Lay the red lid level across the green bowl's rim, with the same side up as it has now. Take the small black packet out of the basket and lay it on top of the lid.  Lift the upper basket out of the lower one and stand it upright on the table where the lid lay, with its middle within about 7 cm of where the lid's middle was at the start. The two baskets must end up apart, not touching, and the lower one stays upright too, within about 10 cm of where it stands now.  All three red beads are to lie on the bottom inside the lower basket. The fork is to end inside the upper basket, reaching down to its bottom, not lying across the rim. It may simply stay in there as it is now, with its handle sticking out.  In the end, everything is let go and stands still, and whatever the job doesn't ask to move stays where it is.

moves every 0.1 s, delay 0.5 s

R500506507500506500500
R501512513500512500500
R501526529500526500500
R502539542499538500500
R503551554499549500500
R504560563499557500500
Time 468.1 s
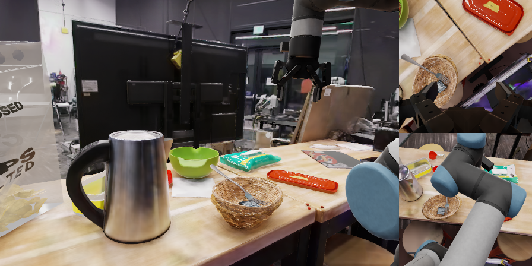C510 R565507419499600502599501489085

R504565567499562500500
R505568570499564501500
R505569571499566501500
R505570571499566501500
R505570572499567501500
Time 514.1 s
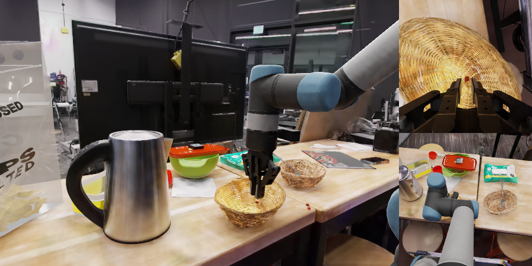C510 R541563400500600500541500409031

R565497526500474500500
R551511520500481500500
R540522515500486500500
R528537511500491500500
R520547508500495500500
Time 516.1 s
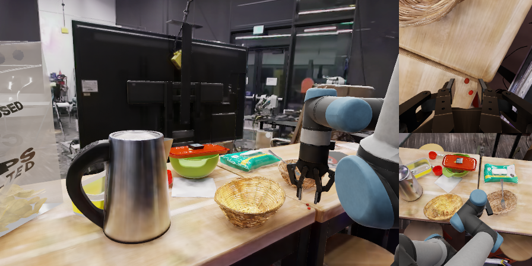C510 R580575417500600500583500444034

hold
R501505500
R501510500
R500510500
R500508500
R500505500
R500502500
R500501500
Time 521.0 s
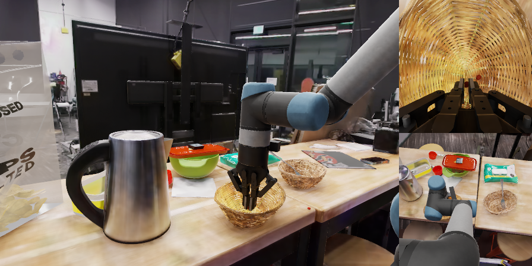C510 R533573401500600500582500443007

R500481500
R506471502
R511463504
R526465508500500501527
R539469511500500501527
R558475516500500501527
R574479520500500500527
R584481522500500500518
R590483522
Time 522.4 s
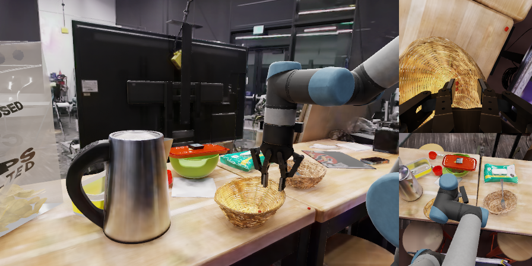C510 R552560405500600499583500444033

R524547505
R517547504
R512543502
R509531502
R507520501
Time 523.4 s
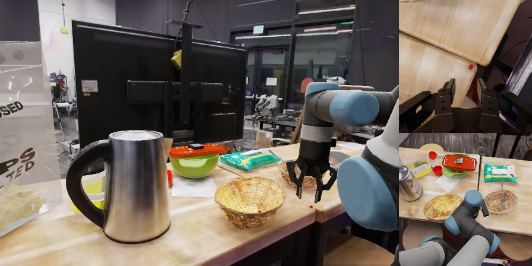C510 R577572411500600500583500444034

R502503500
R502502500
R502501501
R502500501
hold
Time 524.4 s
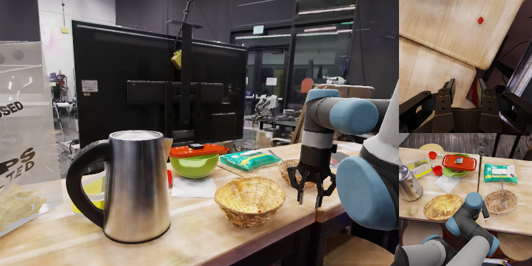C510 R578576411500600500583500444034

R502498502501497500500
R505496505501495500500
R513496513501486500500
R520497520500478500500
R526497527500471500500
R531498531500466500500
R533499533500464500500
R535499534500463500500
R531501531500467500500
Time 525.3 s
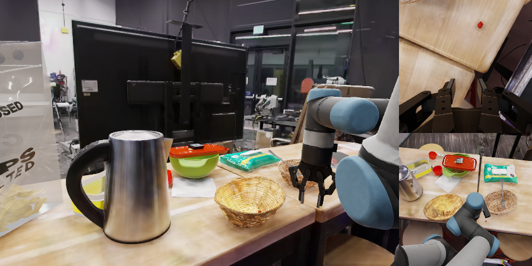C510 R580575413500600500585500448034

R528503528500471500500
R521509521500480500500
R515514515500487500500
R510512511501493500500
R506509507501496500500
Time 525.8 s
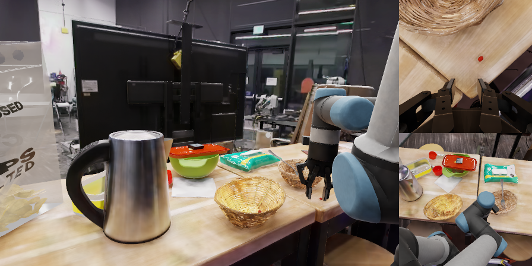C510 R589575421500600500598500479034

R504506505
R503503504
R502503502
R501503502
R501502501
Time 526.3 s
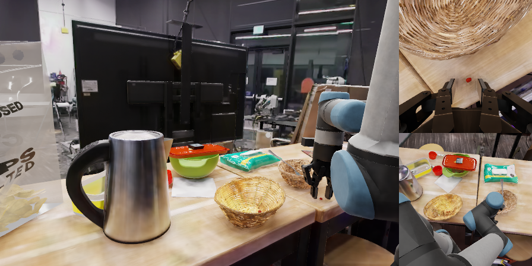C510 R595577427500600500600500500034

hold
hold
hold
hold
R499501500500500500466
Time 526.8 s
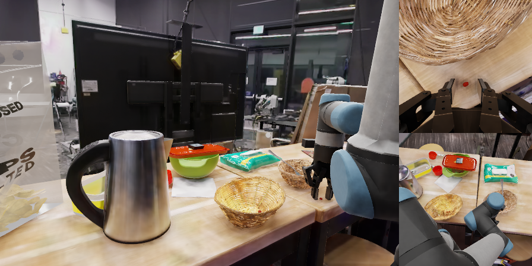C510 R596578428500600500600500501034

R499501500500500500466
R499500500500500500466
hold
R500500500500500500477
R500500500500500500492
R500500501500500500492
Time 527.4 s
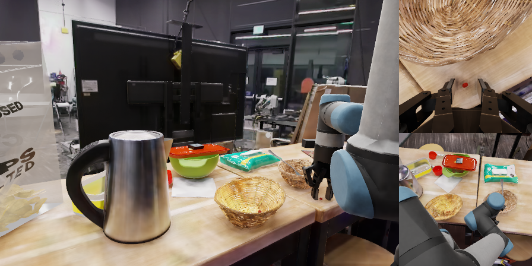C510 R596578428500600500600500501034

R500500500500500500492
hold
R500496500
R500492500
R500492500
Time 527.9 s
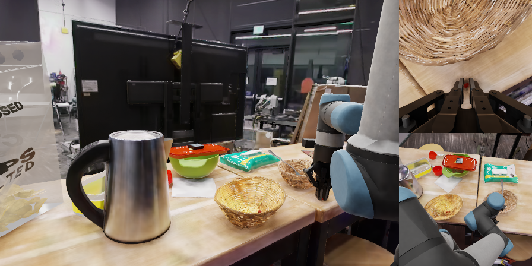C510 R596578428500600500600500501008

R500493501
R500495501
R500496502
R500497502
R500497502
R500498501
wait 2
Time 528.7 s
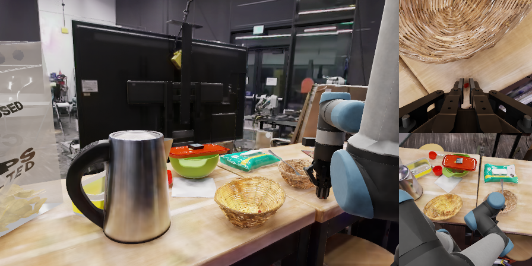C510 R596577428500600500600500501008

hold
hold
hold
R498492499
R495483498
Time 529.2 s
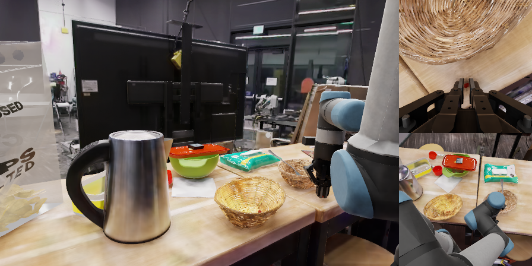C510 R596576428500600500600500501008

R487464495
R480447492
R466438486500502500492
R455435481
R439443474500504500492
R427453469500506500492
R414466464500508500492
R405477460500509500492
R401486458500509500492
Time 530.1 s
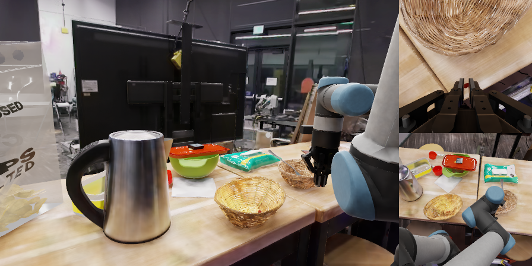C510 R590563426500600501600500500008

R400492457500509500492
R410503461499508500492
R420512465499508500492
R436529472499506500492
R449543478500505500492
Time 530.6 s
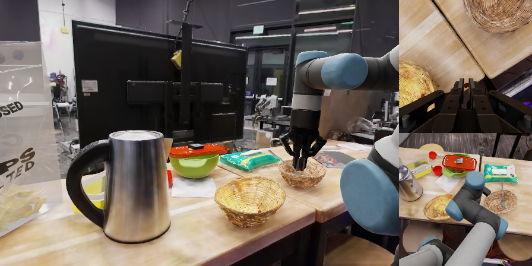C510 R569552418500600501600500494008

R464555484
R475564489
R485558492
R491550494
R496535496
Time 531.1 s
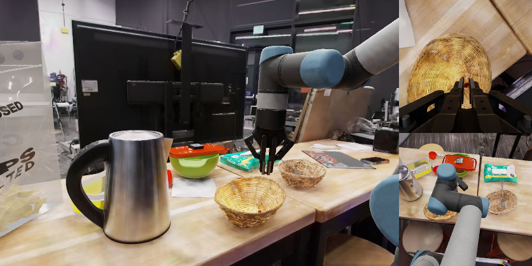C510 R543553408500600500599500486008

R498523497
R500513498
R501508498
R501505498
R501503499
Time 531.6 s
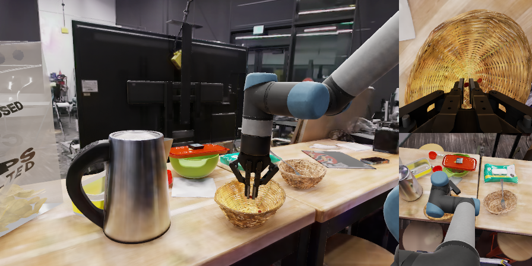C510 R535570405500600501599500483008

R501502499
hold
hold
hold
hold
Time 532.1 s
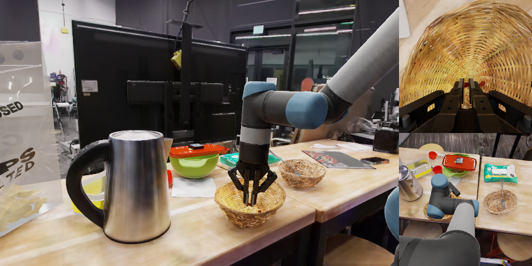C510 R534573404500600501599500483008

hold
R500500500500500500527
R500500500500500500527
R500490500500500500527
R500481500500500500527
R500459499500500500517
R500440499
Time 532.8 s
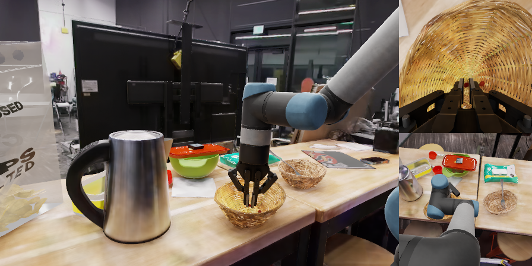C510 R535573404500600500599500483008

R503422496500500500540
R505409493500500500540
R507409490500500500540
R508412489500500500540
R507428490501500500538
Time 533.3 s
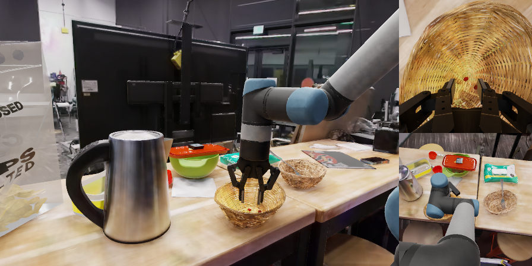C510 R535569404500600500599500483034

R506442492501500501523
R504461495501500501511
R503476497501500501510
R501486499
R500492500
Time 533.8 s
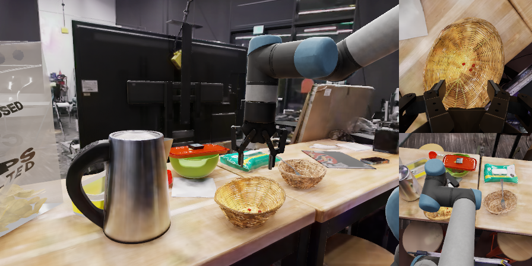C510 R536543401501600499599499483074

R500495501
R500497501
R500498501
hold
hold
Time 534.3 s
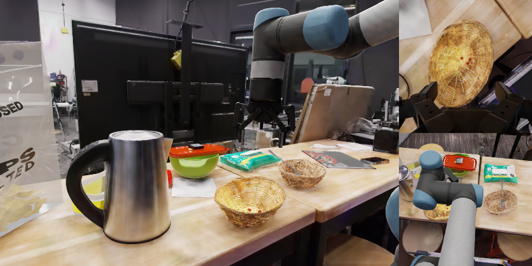C510 R538534400500600500599500484085

hold
hold
hold
hold
hold
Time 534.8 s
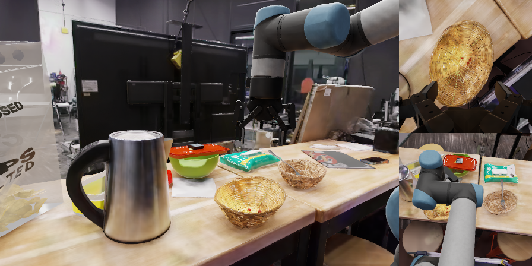C510 R538533400500600500599500484084

hold
hold
hold
hold
hold
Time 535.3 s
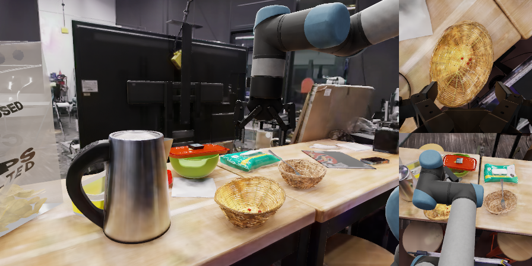C510 R538533400500600500599500483084

hold
hold
hold
